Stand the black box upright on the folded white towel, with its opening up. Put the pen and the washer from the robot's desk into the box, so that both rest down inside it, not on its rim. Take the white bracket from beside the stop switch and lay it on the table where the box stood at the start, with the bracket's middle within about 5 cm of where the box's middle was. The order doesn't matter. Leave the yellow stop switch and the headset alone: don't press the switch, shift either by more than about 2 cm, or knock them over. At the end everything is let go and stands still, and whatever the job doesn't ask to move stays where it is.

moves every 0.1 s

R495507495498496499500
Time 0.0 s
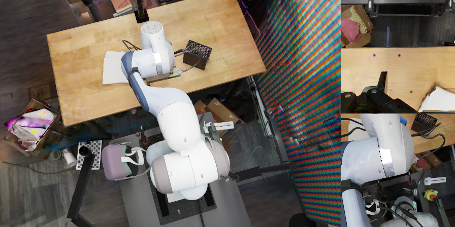C574 R481781368499599485403495475088e511685266

R491514490495492499500
R484524483492487498461
R479532478489483497461
R483526482491486497463
R482527481490485497474
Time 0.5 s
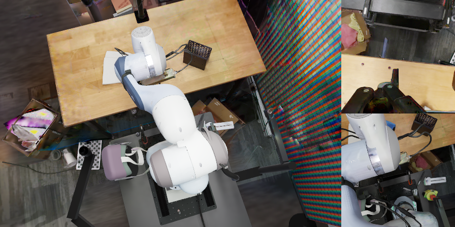C574 R476789362504597476408495462060e510683271

R481528481490483497484
R484524483491485497494
R482527481490484496500
R481530479490483495500
R484525483491485496500
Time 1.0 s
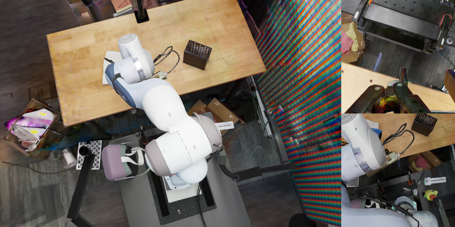C574 R469799355514593467416493446049e506682281

R482528482491484495500
R481529483491482494500
R484525488493484495500
R481527488493483494500
R480529488493482493500
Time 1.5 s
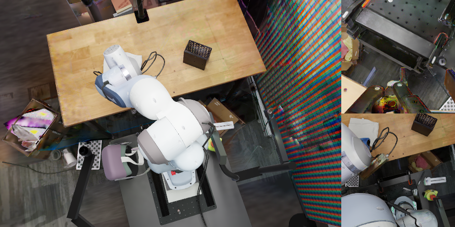C574 R463810346527588461428492431049e499682291

R482526491494484493500
R480528490493483493500
R479531488493483492500
R481527491494485493500
R479529489494484492500
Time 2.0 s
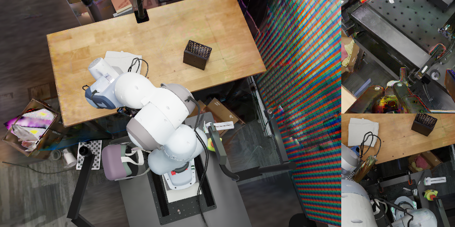C574 R456820339543581460443490419049e490685303

R478531488495483491500
R480527490496486491500
R478529488496485490500
R477531486496484489500
R480526489497486489500
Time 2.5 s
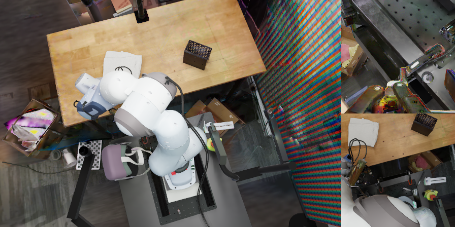C574 R449831333558574466460490409049e478691314

R479527487497486488500
R479527487498485488500
R481525489498486489500
R484524490499487489500
R488522492499489490500
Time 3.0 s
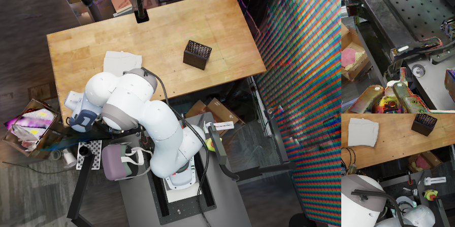C574 R443841326571565475476490404049e464701321

R490519495500491491500
R492515497500492492500
R494510499501494493500
R496508500501495494500
R498506501502496495500
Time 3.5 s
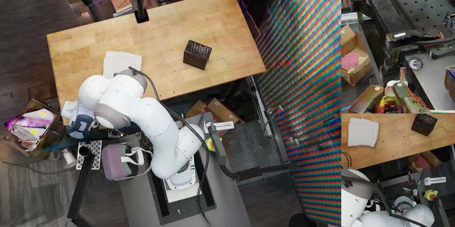C574 R441847324578560481484489402049e456709324

R500506502502496496500
R501505502502497496500
R501505501502497496500
R501504502502497496500
R500502502502497497500
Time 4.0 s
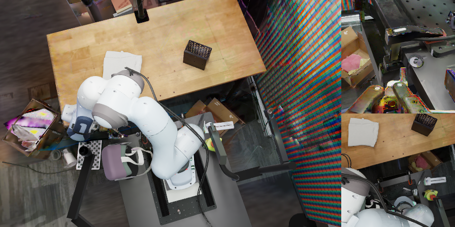C574 R441850323580558483487489401049e454712325

R500500503502498497500
R500498504502499498500
R500497505502499498500
R500497505502499498500
R500497505502499498500
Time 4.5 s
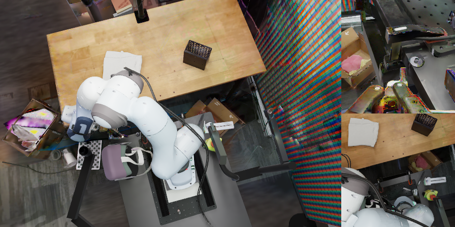C574 R441851323580557484488489401049e453712325

R500497503
R500499502
hold
hold
hold
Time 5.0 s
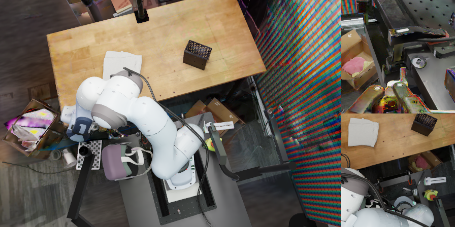C574 R441850324581557485488491401049e453713325

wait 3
R503501500
R506502500501499500500
R506502500
R509503499
R510503498501498500500
R510503497
R511504497502498501500
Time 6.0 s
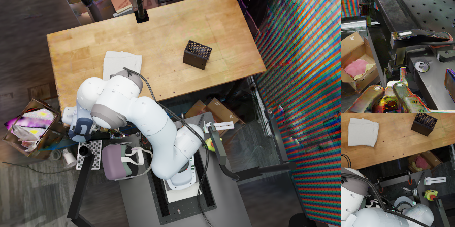C574 R443851324582555487490492401049e453713325

R511505497502498502500
R510505497502499502500
R510505498501499503500
R510505498501499503500
R509505498501499503500
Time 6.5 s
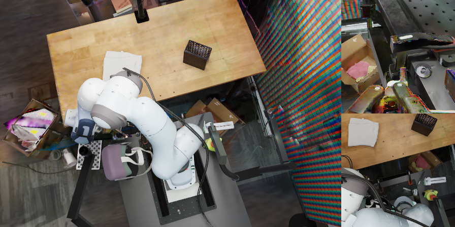C574 R446852324583555489491493401049e453713325

R509505498501499503500
R510505498501499503500
R509505498501499503500
R509505498501500503500
R509506497501500503500
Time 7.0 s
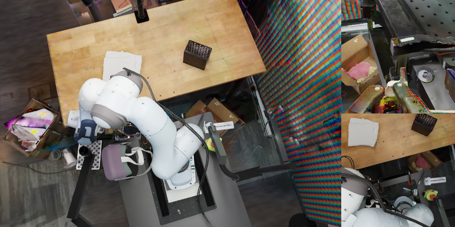C574 R449854323583555490492494401049e453713325

R508505497500500503500
R509506497500500503500
R509506497500500503500
R508506498500500503500
R507505498500500503500
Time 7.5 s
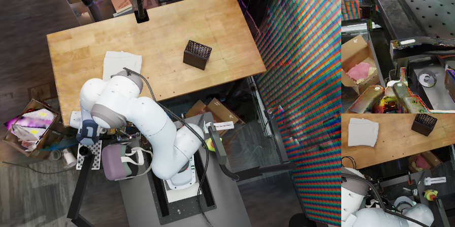C574 R451855323583555490492494401049e453713325

R505503498500500503500
R503503498500500503500
R502502498500500503500
R502502498500500503500
R502502498500500503500
R504503498
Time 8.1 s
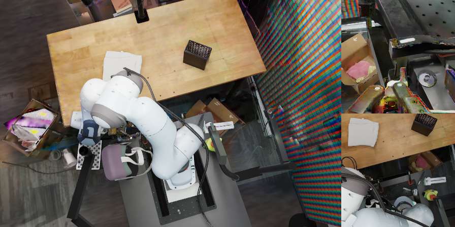C574 R451856323582556490492494400049e453713325

R505503498
R506503498
R506504498
R505504499
R505505499
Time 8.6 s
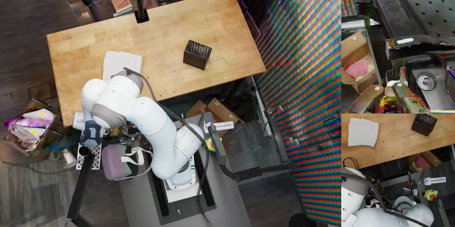C574 R453858322582556490493494400049e453713325

R505506498
R505507498
R505509497
R506511497
R500500500
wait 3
R500500500500500500460
R500500500500500500460
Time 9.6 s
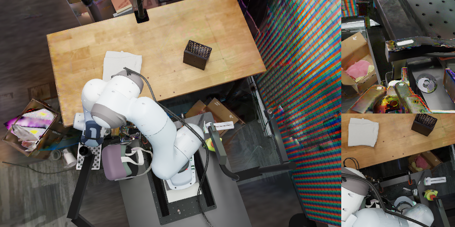C574 R454858322582556490493494400040e453713325

R500500500500500500460
R500501500500500500465
R499502500500500500476
R499502500500500500477
R499502500500500500477
R499502500500500500477
R499502500
R499502500
R499502500
R499502500
R499502500
R499502500
R499502500
R499502500
R499502500
R499502500
R499502500
R499502500
R495493500
R490484501500501501490
